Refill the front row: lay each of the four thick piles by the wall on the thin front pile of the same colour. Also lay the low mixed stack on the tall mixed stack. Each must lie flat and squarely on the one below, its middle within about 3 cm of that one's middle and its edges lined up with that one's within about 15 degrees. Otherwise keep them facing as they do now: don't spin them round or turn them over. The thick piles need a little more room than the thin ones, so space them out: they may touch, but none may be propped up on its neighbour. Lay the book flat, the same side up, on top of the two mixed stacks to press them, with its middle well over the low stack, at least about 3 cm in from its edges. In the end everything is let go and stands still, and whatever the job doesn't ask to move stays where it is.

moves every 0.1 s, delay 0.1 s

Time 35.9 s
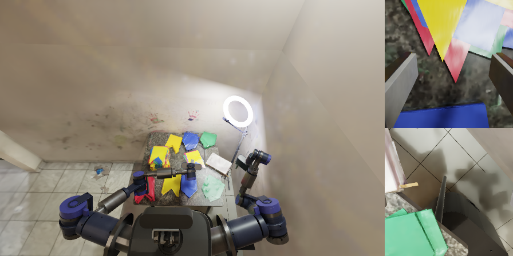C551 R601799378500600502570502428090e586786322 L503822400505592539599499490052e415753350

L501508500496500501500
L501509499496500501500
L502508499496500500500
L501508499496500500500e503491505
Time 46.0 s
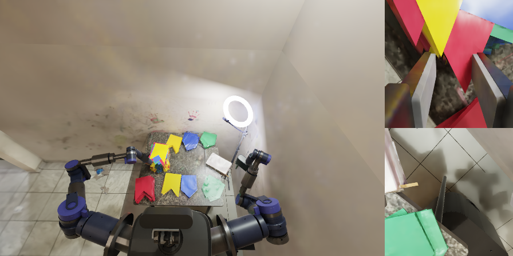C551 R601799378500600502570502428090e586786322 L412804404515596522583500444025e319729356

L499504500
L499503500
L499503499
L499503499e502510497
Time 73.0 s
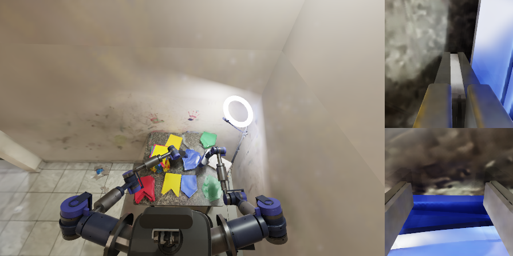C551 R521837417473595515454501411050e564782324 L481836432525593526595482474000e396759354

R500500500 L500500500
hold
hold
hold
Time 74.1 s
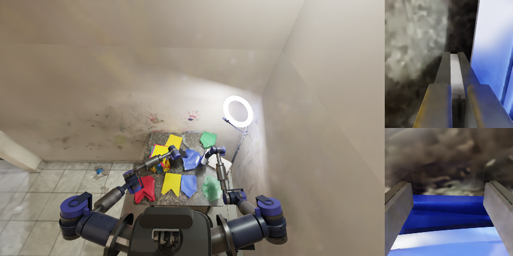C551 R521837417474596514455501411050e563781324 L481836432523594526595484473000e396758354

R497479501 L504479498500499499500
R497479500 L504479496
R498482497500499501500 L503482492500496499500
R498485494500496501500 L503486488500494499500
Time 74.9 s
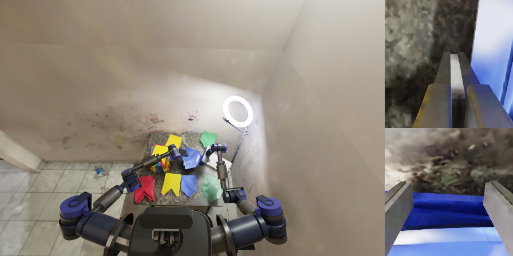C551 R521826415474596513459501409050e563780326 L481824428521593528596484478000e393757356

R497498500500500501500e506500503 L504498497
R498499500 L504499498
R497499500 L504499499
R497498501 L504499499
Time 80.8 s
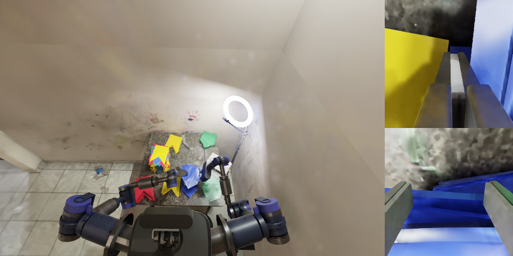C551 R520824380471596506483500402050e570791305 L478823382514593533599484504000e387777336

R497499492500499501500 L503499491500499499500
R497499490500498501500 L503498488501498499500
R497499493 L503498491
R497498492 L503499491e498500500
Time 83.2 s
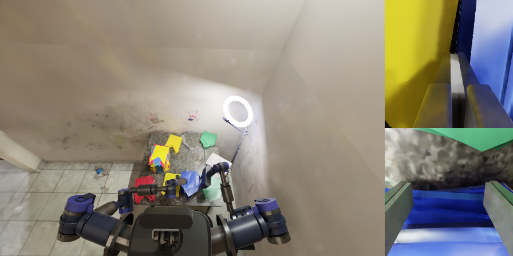C551 R520830369471596504488501401050e574794295 L477829368512593534598484509000e386781331

R498502500 L503501499
R497501500 L504501500
R497501499 L504501500
R497501499 L503501500
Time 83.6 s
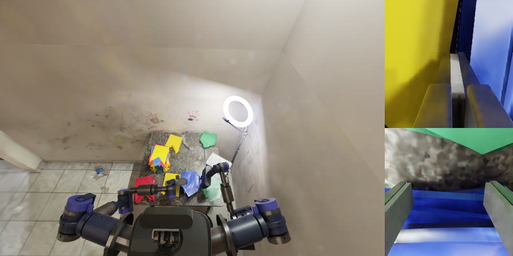C551 R520830369471596504488501401050e575794295 L478830368512593533598484509000e385781331

R497502500 L503501500
R497502500 L503501500
R497501499 L503501500
R497501500 L504502500
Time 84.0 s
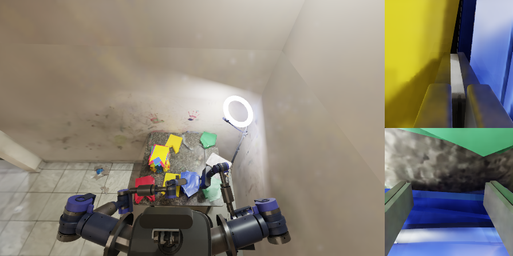C551 R520832369471596504488501401050e575794294 L477830368512593533598484509000e385781331

R498501500 L504501500
R498499499 L503499500
R497499499 L503499499
R497499500 L503499499
R497499500 L503499500
R497499499 L503499500
R497499499 L503499500
R497499500 L504499500
R498499500 L504498500
R497499499 L503498500
R503499499 L497499499
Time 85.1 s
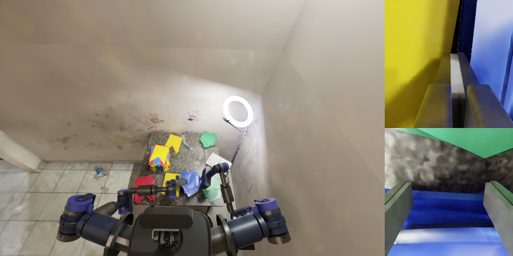C551 R520832369471596504489501401050e575794294 L478831368512593534598484509000e384781330

R509499500 L492499500
R510499500 L490499500
R512500501 L488500499
R507486501 L493486500
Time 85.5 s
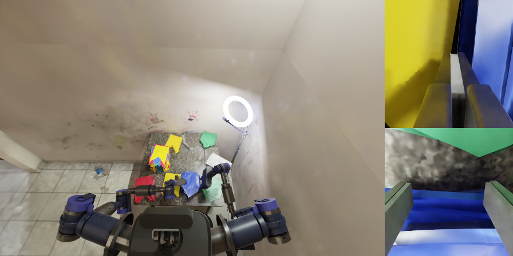C551 R520831368469595504489501401050e576795294 L476829368515593534598481508000e383781331

R502473500 L498473500
R499468501 L501468500
R499468501 L501468500
R500472509 L501471508
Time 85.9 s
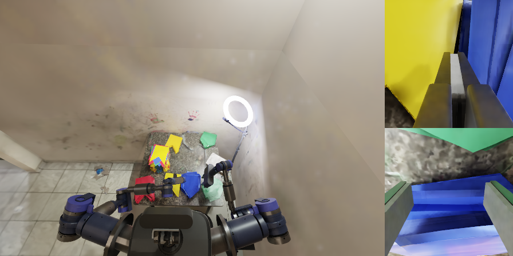C551 R523819368470595504489501401050e575793301 L474818368515593534598481509000e384779334

R500475517 L500475516
R500476521 L500476521
R499476523 L501476522
R499486514 L501486513
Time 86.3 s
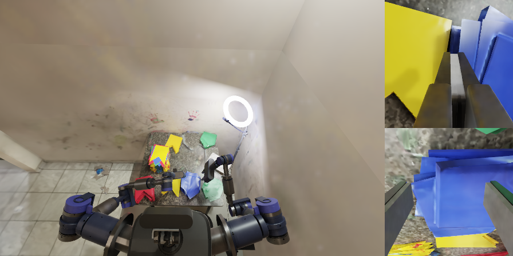C551 R522808376469595505489501401050e572790310 L475807375515593534598481509000e386776339

R500496504 L501496503
hold
hold
L500483511503504502500
L500466523506509503500
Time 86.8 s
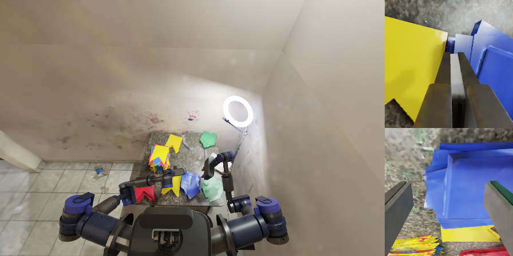C551 R522806377469595505489502401050e571789313 L475803378515593535598482506000e388772343

L500465529508511503500
L501471531509512504500
L500476532510512503500
L500477531510513502500
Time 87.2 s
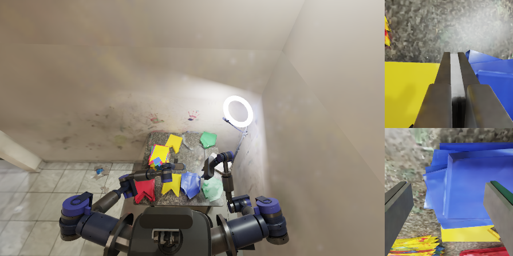C551 R522806377469595505489502401050e571789313 L475791389517589543598487488000e387765350

L499488518505507502500
L499497505
hold
hold
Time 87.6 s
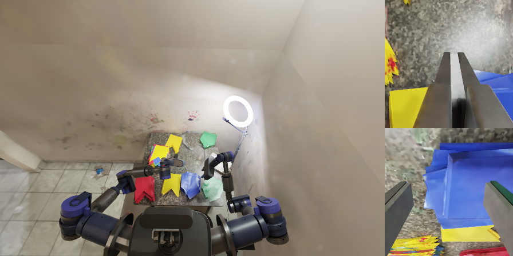C551 R522806377469595505489502401050e571789313 L475787396519586547597490478000e384761355

hold
L502502503e499500500
L505507511500503500500e498500500
L508514522499506500500e496500501
L510521534499507500500e496498502
L509526544500508500500e495498503
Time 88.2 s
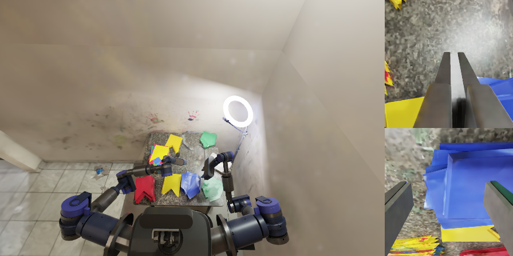C551 R522806377469595505489502401050e571789313 L479792402522586545595490472000e384761355

L506529552501509499500e494497503
L501531560502509498500e494497503
L494532566503508498500e494497503
L487531568505507498500e495496504
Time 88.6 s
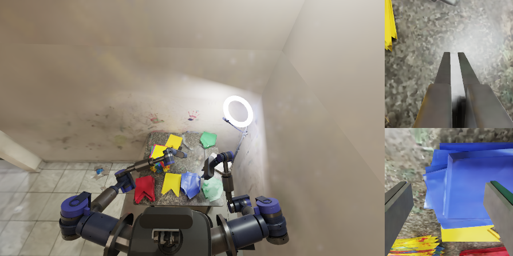C551 R522806377469595505489502401050e571789313 L481807430531585543589490456000e381760356

L477529568507506499500e494497503
L471526566508505499500e494497503
L467522560508504499500e494497503
L465518552508503500500e494497502
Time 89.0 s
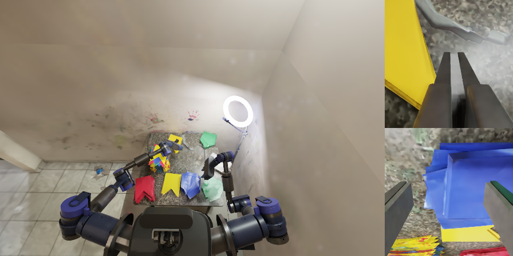C551 R522806377469595505489502401050e571789313 L470818458536579550585495447000e379759358

L468514542507501500500e495498502
L473510530506500500500e496499501
L484506517504500500500e498500500
L494502506e500499501
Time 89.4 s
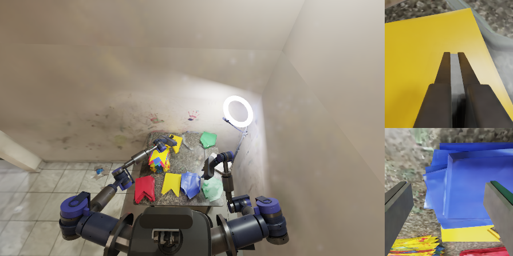C551 R522806377469595505489502401050e571789313 L459823473537574557584500446000e377758358

hold
hold
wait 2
L500503500
L500505500
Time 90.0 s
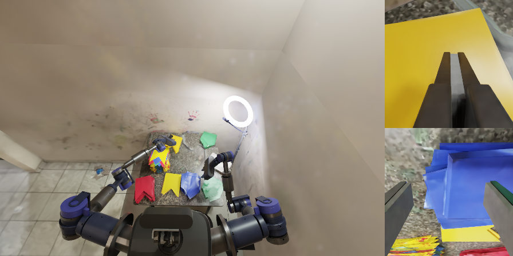C551 R522806377469595505489502401050e571789313 L458823473537574557584499446000e377758358

L500506500
L500506500
L500506500
L501506500
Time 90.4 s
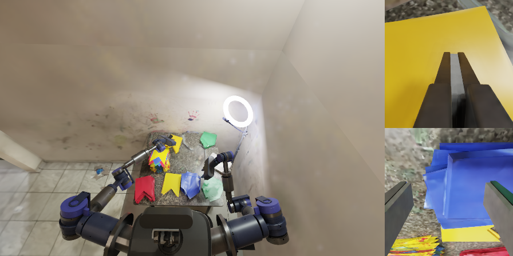C551 R522806377469595505489502401050e571789313 L458825474537573557584500446000e377758358

L501505500
L500506500
L500506499
L501505499
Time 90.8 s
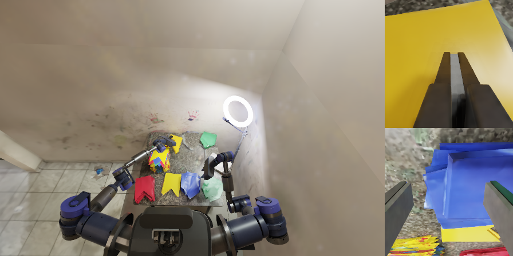C551 R522806377469595505489502401050e571789313 L458827474537573557584500446000e378758358

L500506500
L500506500
L501503500
L501503500
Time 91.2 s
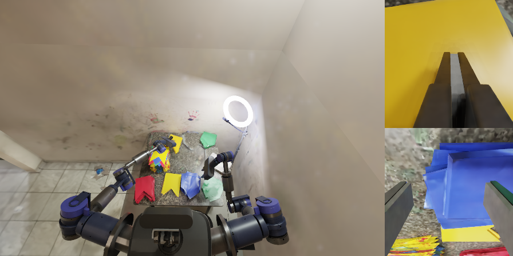C551 R522806377469595505489502401050e571789313 L458829474537573557584500446000e379759358

L500504500
L500504500
L500504499
L500503499
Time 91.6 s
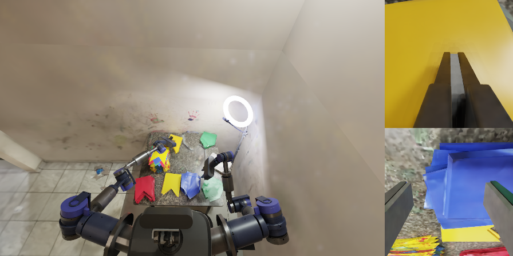C551 R522806377469595505489502401050e571789313 L458830474537573558584500446000e380759357

L500503499
L501504499
L500504500
L500503499
